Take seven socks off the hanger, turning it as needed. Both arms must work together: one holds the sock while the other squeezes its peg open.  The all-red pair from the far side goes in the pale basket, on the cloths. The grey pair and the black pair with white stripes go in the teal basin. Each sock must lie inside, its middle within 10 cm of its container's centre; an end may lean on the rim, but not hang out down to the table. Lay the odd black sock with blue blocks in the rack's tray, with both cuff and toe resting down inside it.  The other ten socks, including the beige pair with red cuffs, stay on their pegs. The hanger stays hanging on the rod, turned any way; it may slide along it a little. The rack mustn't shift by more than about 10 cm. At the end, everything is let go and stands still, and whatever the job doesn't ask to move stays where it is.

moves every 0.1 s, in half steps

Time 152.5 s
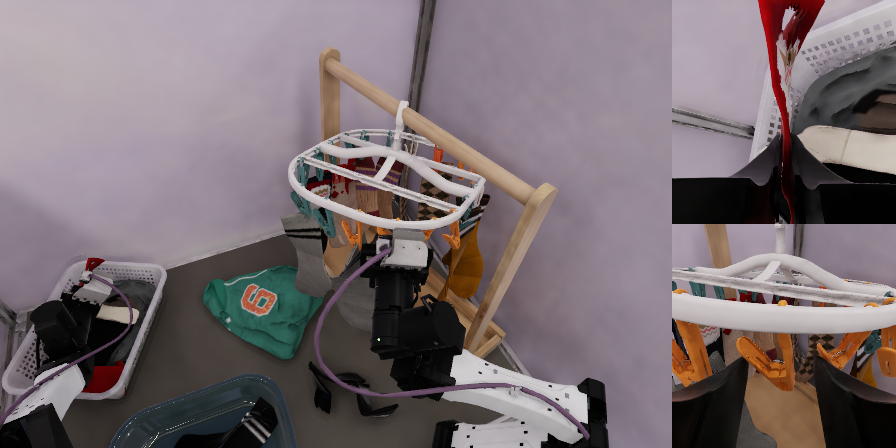C548 R520637366510480597599499490050 L345715386467525591574567508004

L533556514455508525497
L528548510461506521497
L522536505472504514497
L520530504476504512497
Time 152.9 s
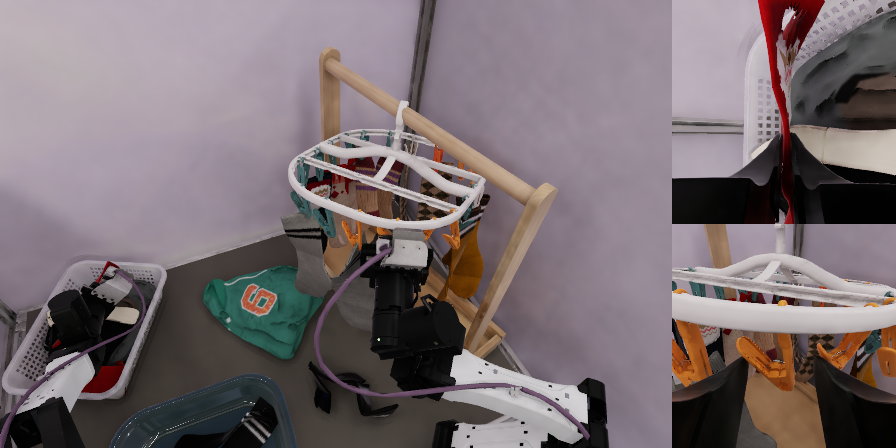C548 R520637366510480597599499490050 L348720388467537587566575494004

L522524505478504510497
L524522510481504509497
L528522512481506509497
L528524512481506509497
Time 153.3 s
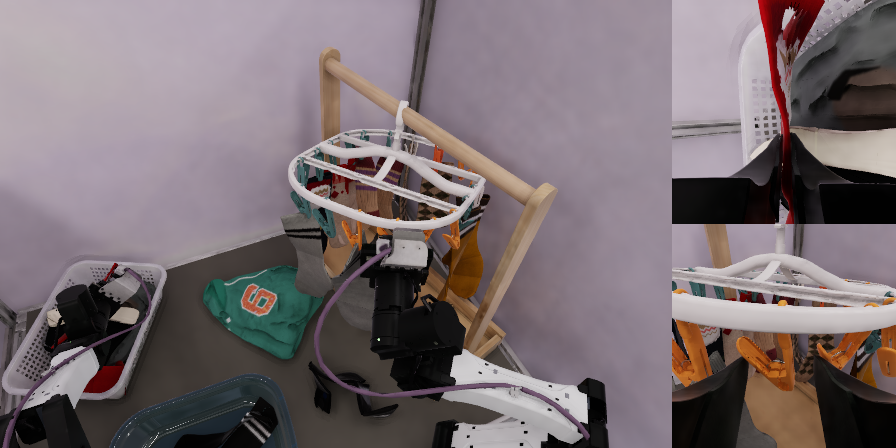C548 R520637366510480597599499490050 L349721389465542584562577487004

L525522508482504508497
L520518504487504505497
L516514502490502502497
L514512502
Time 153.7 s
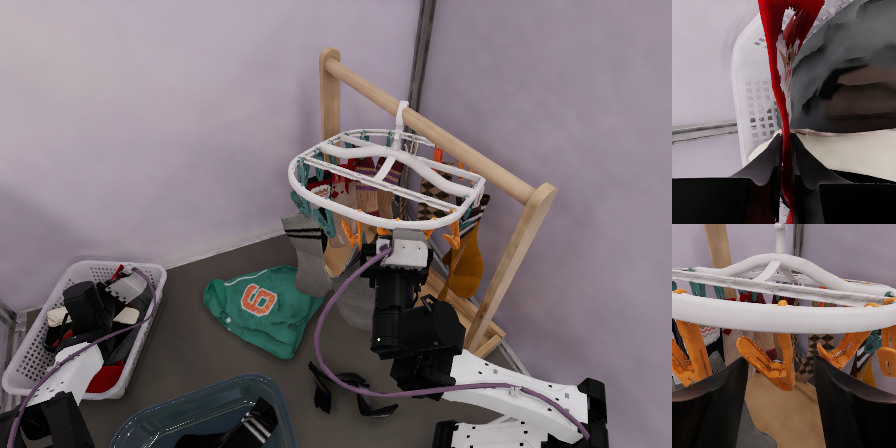C548 R520637366510480597599499490050 L350723389465546582560578482004

L512510503
L514508504
L514508504
L511506505
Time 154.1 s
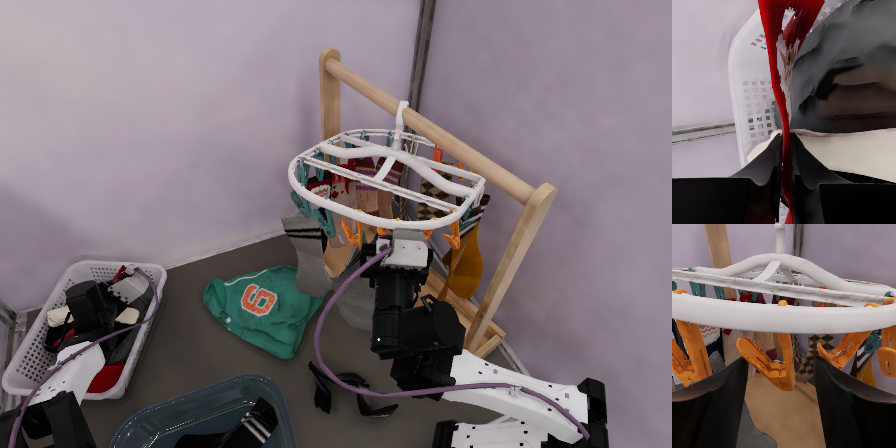C548 R520637366510480597599499490050 L351723389465547581559578481004

L507504503
L502504501
hold
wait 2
L500494500501500498523
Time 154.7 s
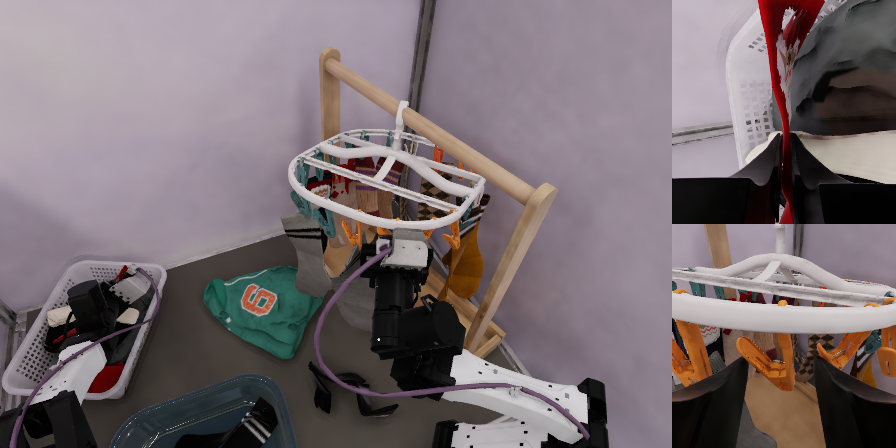C548 R520637366510480597599499490050 L352724389465547581559578480005

L500488500501500498523
L500486500501500498520
L500486500
L509484478
